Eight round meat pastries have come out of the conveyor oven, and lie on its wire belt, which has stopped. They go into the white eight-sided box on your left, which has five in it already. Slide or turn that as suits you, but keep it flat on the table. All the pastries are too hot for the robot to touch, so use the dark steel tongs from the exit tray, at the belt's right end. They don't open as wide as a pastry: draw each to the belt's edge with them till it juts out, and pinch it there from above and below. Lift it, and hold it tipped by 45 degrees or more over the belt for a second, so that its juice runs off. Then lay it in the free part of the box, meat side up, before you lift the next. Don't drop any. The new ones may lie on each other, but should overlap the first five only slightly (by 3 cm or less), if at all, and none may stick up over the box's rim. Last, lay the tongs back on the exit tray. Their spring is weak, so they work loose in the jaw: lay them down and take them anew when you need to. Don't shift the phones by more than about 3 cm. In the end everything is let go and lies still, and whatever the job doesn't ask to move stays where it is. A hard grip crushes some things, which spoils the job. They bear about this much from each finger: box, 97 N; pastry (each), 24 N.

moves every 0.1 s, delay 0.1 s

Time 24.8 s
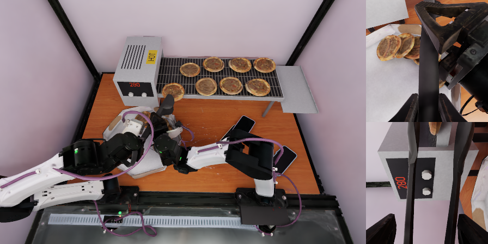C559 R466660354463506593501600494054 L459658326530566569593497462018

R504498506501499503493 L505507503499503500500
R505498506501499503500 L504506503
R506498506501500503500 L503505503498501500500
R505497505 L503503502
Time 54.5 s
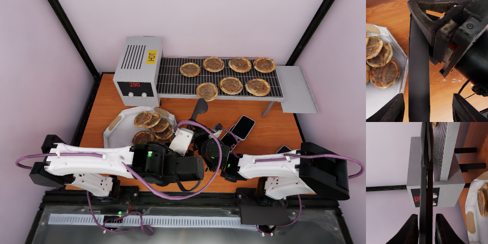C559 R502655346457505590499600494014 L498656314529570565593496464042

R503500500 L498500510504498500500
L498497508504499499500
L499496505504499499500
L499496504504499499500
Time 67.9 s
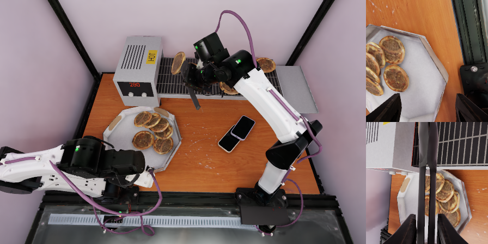C559 R496629367447573542582556506017 L456662299523595522474528407050

R469465459508485523500 L511483497492504495500
R467475460504484523500 L512482497493505494500
R465485461501484521500 L512482498493505493500
R464496463497483519500 L511482497493506493500
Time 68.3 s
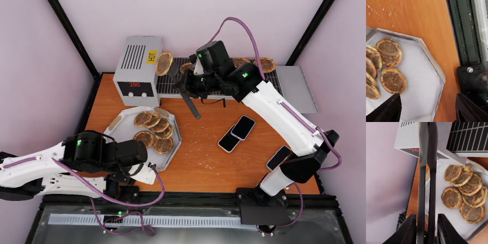C559 R488622355429561537570569520017 L458660299524596516473522406050

R463502463495483517500 L512482497493505492500
R465506464492484516500 L512481498494505492500
R467508463491484516500 L512482498494505492500
R470510464489485515500 L512481499495505492500
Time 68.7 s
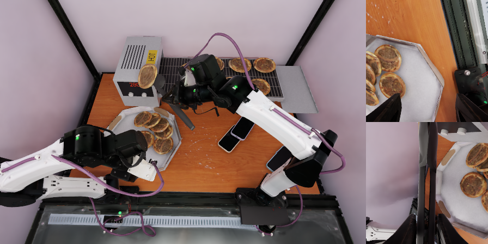C559 R478627345419554521558577525017 L460657300527596510472518406050

R472512466488486514500 L512481499495505491500
R473514468486487513500 L512481499495506491500
R473518470485488512500 L512480499495506490500
R473525472483489510500 L513479500496506490500
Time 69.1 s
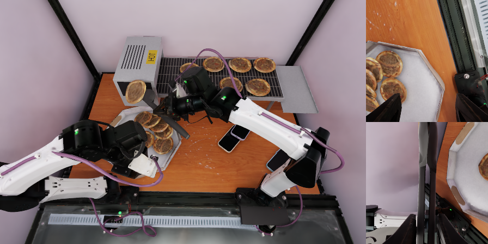C559 R471633337413549506549585520017 L462655301530595505470515406050

R473533474481490508500 L513479500496506490500
R474539476480491506500 L513479500497506490500
R476541477479492505500 L512479501497505489500
R478540476479492505500 L512478501497506489500
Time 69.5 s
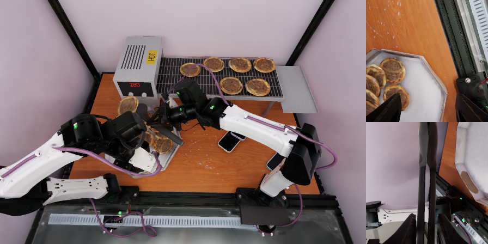C559 R464643331411545492544589509017 L464652302535594501468513406050

R479538475479493505500 L512477503497505488500
R480537475479493505500 L512476502498506488500
R482538474480493504500 L512478502498506488500
R483538474481493503500 L513480503498507488500
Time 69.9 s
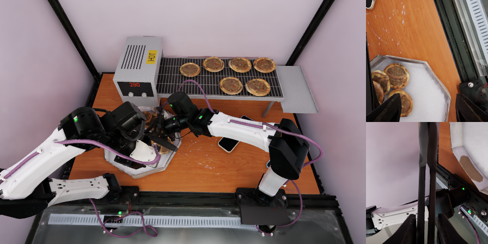C559 R458656326411541480543590493017 L467649304539592498467513407050

R485537474483493502500 L513483504498507489500
R486538478486494502500 L516498507494509492500
R488539482490495502500 L518511509491511495500
R492532486493496503500 L518514508492510496500
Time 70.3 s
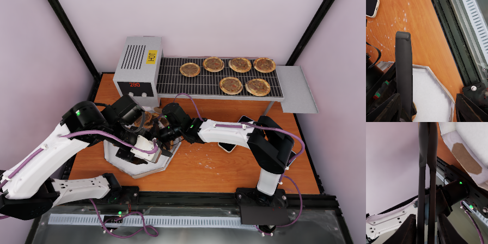C559 R453668322412538472544588482017 L469649307543590493463510407050

R493527488495497502500 L517523505492509497495
R494521488496497502500 L516524503493507497495
R494517488497497502500 L514522502494505497500
R496516488497497501500 L513517503495503497500
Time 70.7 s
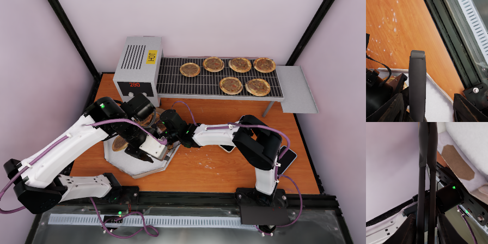C559 R450676321412537470544587479017 L472658309538591482457500410046

R498513488497497501500 L511514499496502496500
R498510488498497501500 L509510496497501495500
R498507488498498501500 L508508493498501494500
R498507488498498501500 L508504493499501494500
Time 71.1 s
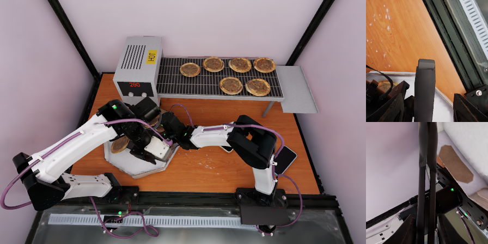C559 R449679320412536470543588478017 L473664310535591479456496410046

R499507489 L507501493499500494500
R500508491 L506499492499500494495
R500508491 L505500490498501495495
R500508491 L504501489497501496500
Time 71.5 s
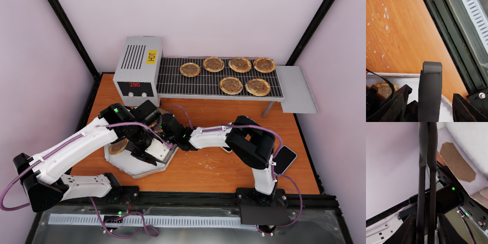C559 R448679319412535469543588479017 L473667310536591479455497411042

R501508491 L505499489497501496500
R501508492 L505497491497500496500
R502507493 L505495492498500495500
R502508493 L505494493498499495500
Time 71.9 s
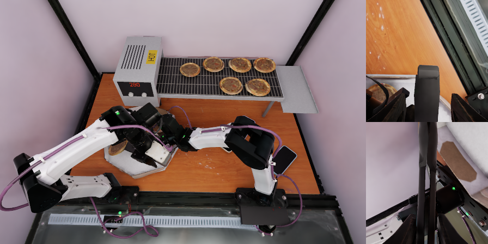C559 R447679318412535469542588479017 L473669308535591478454497411041

R502507493 L505494493498499495500
R503508493 L505494494498499496500
R503508495 L505494494497500496500
R502505497 L504495494498500496500
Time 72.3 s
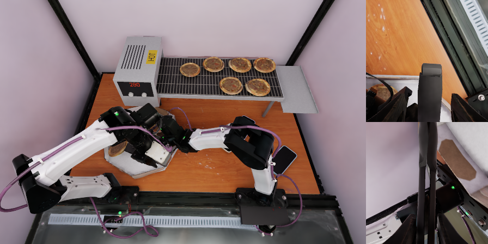C559 R447680317412535468542588478017 L473669308537591479455497411041

L503496496498500497500
L502497498
R500498500
hold
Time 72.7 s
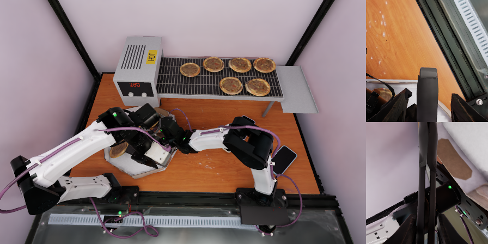C559 R448681316412535468543587477017 L474667307540589477455497411041

hold
hold
L500501501500500501495
L500501501500500501495
L500501501500500501490
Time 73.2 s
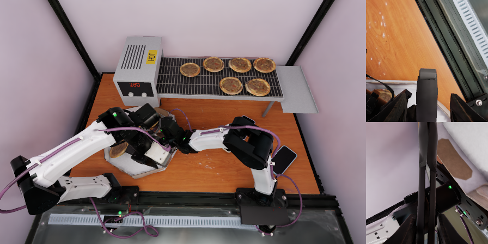C559 R448681316412535468543587477017 L474667306540589477455497411038

L500500501500500500490
L500500501501500500490
L500499501501500500490
L500499501501500500490
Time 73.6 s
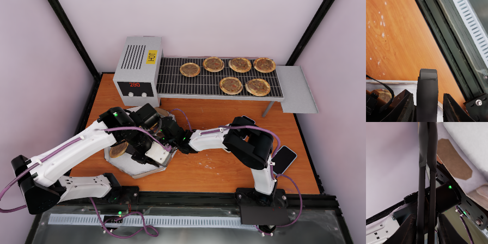C559 R448681316412535468543587477017 L474668307539589476455496411024

L500499500501500500490
L499499500500500500491
L499500500500500500492
L499500500500500500495
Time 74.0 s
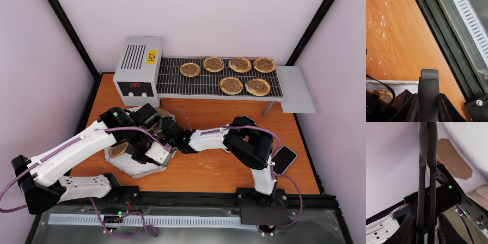C559 R448681316412535468543587477017 L474668307540589477455497411017

L499500500500500500505
R499502500 L500503500
R499504500 L500506501501500499500
R499510500501499500507 L500511500
R499515499 L499516500
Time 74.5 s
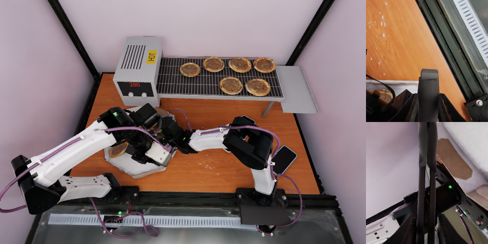C559 R448682316412535468543587478017 L474668307540589477455497411017

R500516498500499501514 L501517499501500500500
R501515498500499501510 L502515499
R503513497500500501520 L504512498500499501500
R503510497501500502511 L506510498
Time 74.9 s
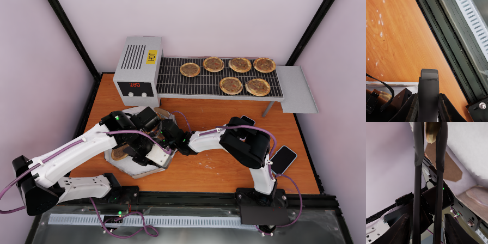C559 R448686316413536467545587477030 L474672306540589477454497411017

R508505495501500502508 L511506495
R512502493 L515503492
R515496492 L520499490
R518493492 L523496491
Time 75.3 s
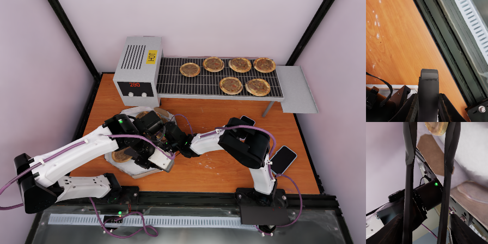C559 R451688313413535464544587478039 L476673304538589477454497411017

R514493495501503500500 L519495495
R513488496501503500495 L517490496500497499500
R513484497501503500495 L516486496500496500500
R511480499502503500490 L516484496
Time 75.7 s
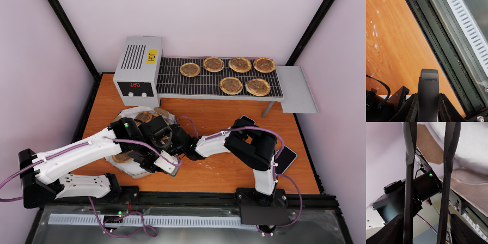C559 R456688310414535464545586477037 L481672301538589476453496412017

R508480501502503501490 L514484498500498499500
R504486503502503500493 L509489500
R503493504501503500500 L505494502
R503498503501503499500 L504496501
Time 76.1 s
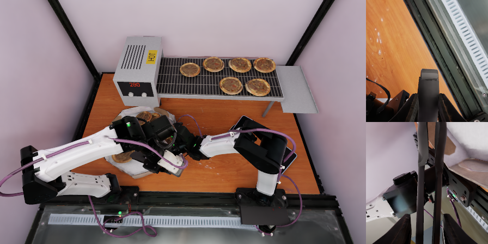C559 R458682309413534464543588478027 L484668299539589476454496411017

R502498503501503499500 L503497502
R502497504501503499500 L504497501
R501497504501503499500 L503497501
R501497504 L503497501
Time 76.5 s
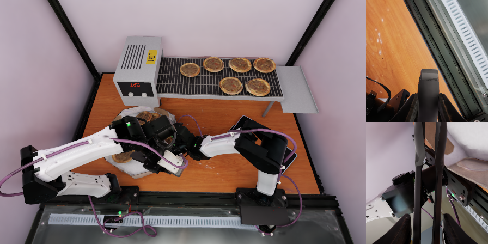C559 R458683309413535465544587478027 L485668299539589476454496411017

R501498503 L502498501
R500500503 L502499501
R500501502
hold
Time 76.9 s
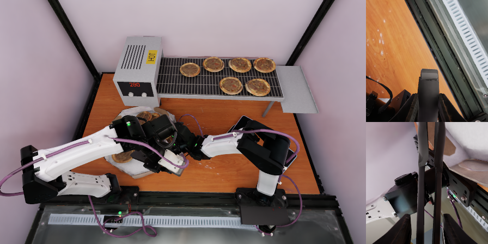C559 R459681309413535466544587478027 L485668300540589477455497411017

hold
hold
hold
R500500500500500500481 L501499499500500500490
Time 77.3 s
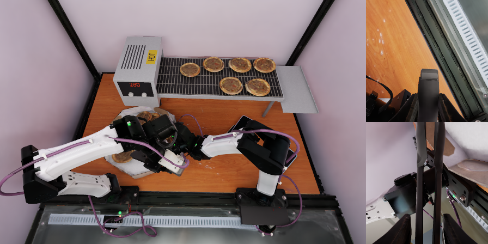C559 R459682309413535466544587478027 L485668300539589477455497411017

R500500500500500500481 L501499500
R499500500500500501488
R500503500499500499494
R500503499499500499494
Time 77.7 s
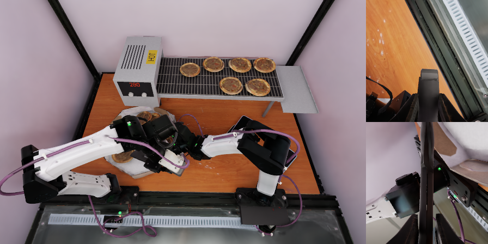C559 R458681310412535467543588478014 L485668300539589477455497411017

R500502500499500499494
R500502500 L496496500500500501514
R500503500 L492492500499500501507
R500501500 L486479499501499501526
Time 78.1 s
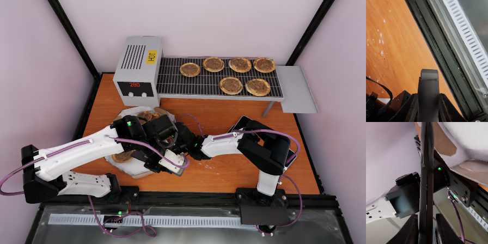C559 R458681310412535467543588478014 L485667300539589477455497411022

R501499499 L478470497502497501517
R501499499 L478472496502497501513
R502495500 L474468494504495501507
R503491501498500499490 L472468493505494502507
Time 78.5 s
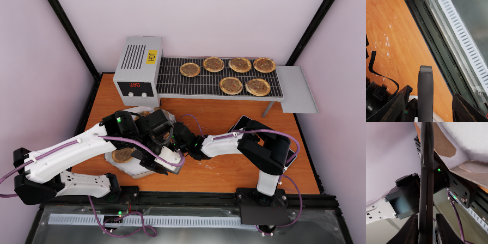C559 R458681310412535467543587478014 L484658299542588479455500411044

R503489502 L474472494506494502500
R507478512497503499490 L475483495506495504500
R510469524496506499490 L476495496506495506500
R511467527495507500490 L480503499505495507500
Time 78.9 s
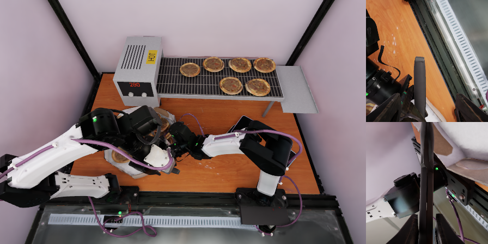C559 R460681311413537468546586476014 L479649297546588484459505409050

R511463531495507501490 L482506501505495507500
R512464529495507500490 L483508503506495507500
R513465529494507499490 L483510502506495507500
R516462530494507500490 L482512502506495507500
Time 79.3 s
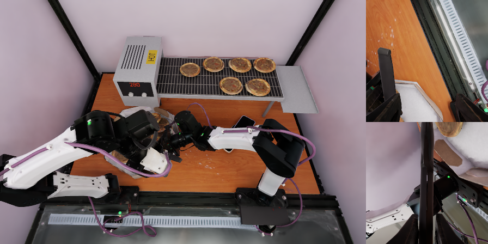C559 R464673321410537476543585469014 L476649296542590487461505408050

R518460529494507501490 L481514503506495508500
R519461527494507501490 L480517504506495508500
R520461526494507501490 L481518504506495509500
R520460526494507501490 L481518504506495509500
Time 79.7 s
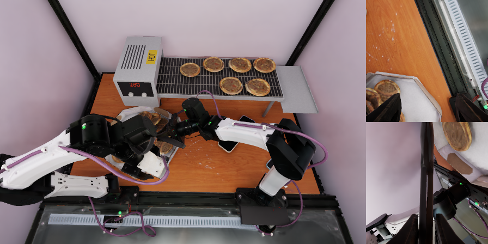C559 R469664332408536485539583461014 L473650295541591492464508407050

R520461526494506501490 L481517504506495509500
R521461526494507501490 L481518505507495509500
R522462525494507502490 L480518506507494509500
R523463523494507502490 L480518506507494508500
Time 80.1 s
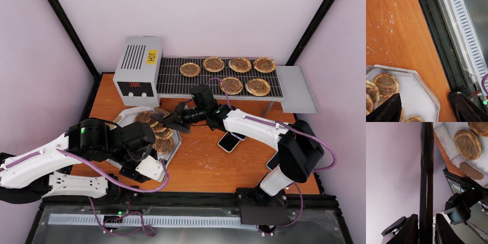C559 R475654342407536494535582455014 L471652294537593496466510407050

R523462524495507502490 L480517507508494508500
R523462525495508502490 L480517508508494508500
R522462526496508502490 L481516508508494508500
R522465527495508502490 L481517510509494508500
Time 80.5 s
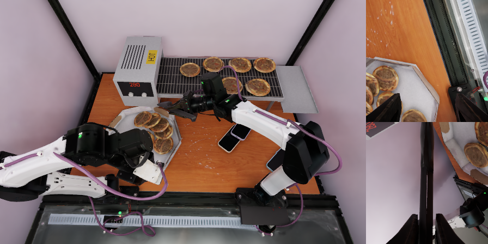C559 R482645352406535503529581448014 L468654294535594501468513406050

R521466529495508501490 L480517510509494508500
R520469530495508501490 L480517510509494507500
R518475534495508501490 L480516511510494507500
R515485538493508500490 L480516511510494507500
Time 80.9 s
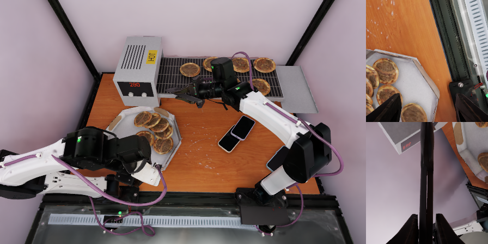C559 R488634362407533513521581445014 L465656295532595507471516406050

R513494541492508499490 L480515512511494507500
R512500543491508499490 L481515512511494507500
R511501544492508499490 L481514513511494506500
R511500544493508499490 L482514513510495506500
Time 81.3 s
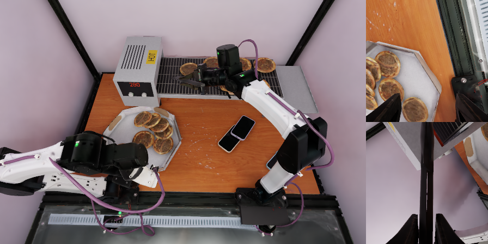C559 R493630375408534521515579441014 L462658295530595513473521406050

R510502546493508499490 L483513513510495505500
R510504547493508500490 L485512512509496505500
R509506547493508500490 L486511511508497505500
R510509547494508500490 L488510510507497505500
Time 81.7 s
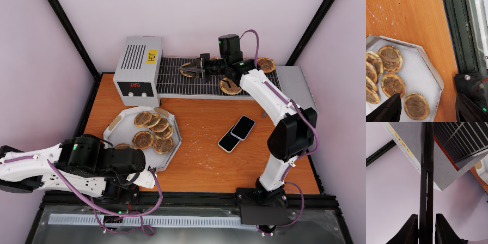C559 R496630389410535528510577437014 L460659296529594518475525406050

R511510547494507500490 L489509510507498505500
R512510546494507500490 L490509509506498505500
R513509543495507501490 L490509509506498505500
R513509537495506501490 L490509509506498505500
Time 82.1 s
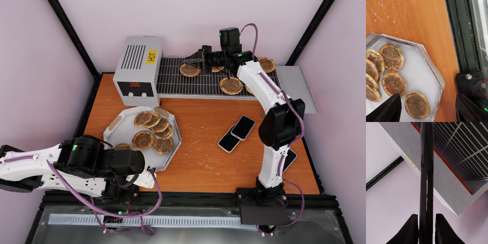C559 R499632404413535533505575434014 L459659297529594519476527407050

R512509529495505501490 L491507507505499505500
R510506525496504501490 L495504505503499503500
R508505520497503501490 L498501503
R507505517497502501490
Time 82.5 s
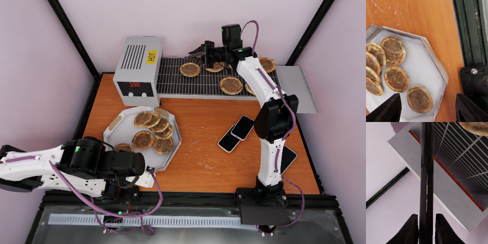C559 R502633413414536537501573432014 L457661299525594524476530407050

R506505513497502501490
R506505512497501501490
R505505512498501500490
R505504513
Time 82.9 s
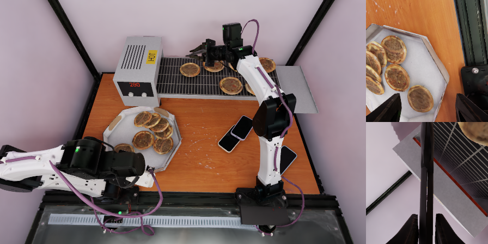C559 R503634416415535539499573432014 L457661299524594524476530408050

R506505513498501501490
R506505511
R505505508
R504504506
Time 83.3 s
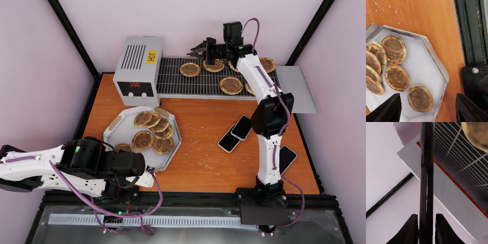C559 R504634419415535540498573432014 L457661299524594524476530408050

R502503504
R502503503
R502503503
R501503501
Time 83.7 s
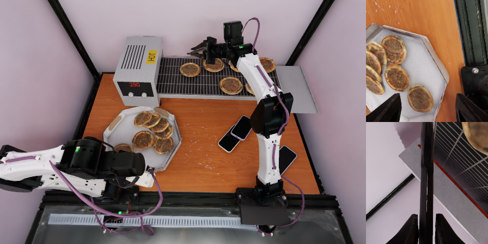C559 R505634420416535540498573431014 L457661299524594524476530408050

hold
R498500498
R498498498
R499498498
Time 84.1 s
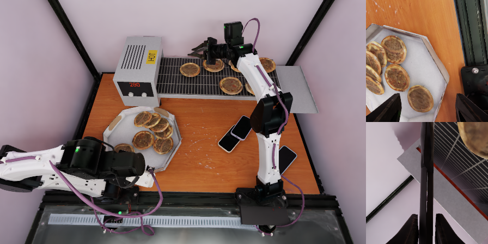C559 R505635421415536540498571430014 L457661299524594524476530408050

R499498499
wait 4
R500505501498500500490
R500511502494500500490
R500520505491500500490
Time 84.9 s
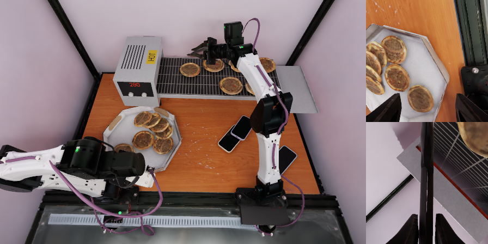C559 R505635420415536539498571430014 L457661299524594524476530408050

R501530507487500500490
R502533506487501500490
R503531503489501500490
R503523493492501500490
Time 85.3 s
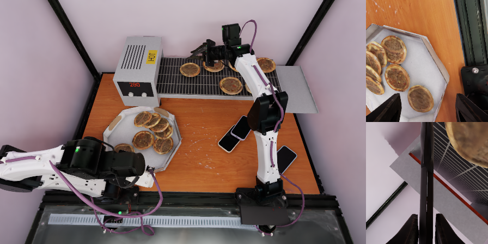C559 R504641422415538536498566424014 L457661299524594524476530408050

R501518484494501501490 L500499501500498499500
R501516469494501500490 L501497502501495497500
R501515456492501499490 L502495504501492495500
R500515454490502498490 L503494504500491495500
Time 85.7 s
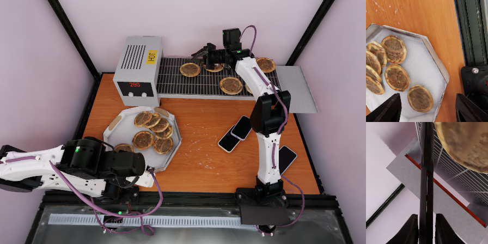C559 R505643419414536536496567425014 L456661299524594524477530407050

R498514451491502498490 L504491506501488493500
R494513447492501498490 L506488507501485491500
R493513447493500499490 L506486508502484490500
R492513444494500499490 L506485509502484489500
